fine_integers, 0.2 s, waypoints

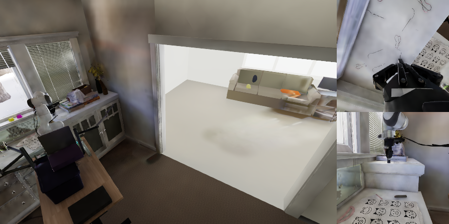R 574 -96 226, 1 0 -100, -71 71 -1, 2. Camera -2008 -5 1477, 63 -58 -52, -68 -73 0
57380,-9645,22630,-11980,28944,-89,210

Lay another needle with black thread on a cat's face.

57098,-9654,27096,-12025,29027,-50,0
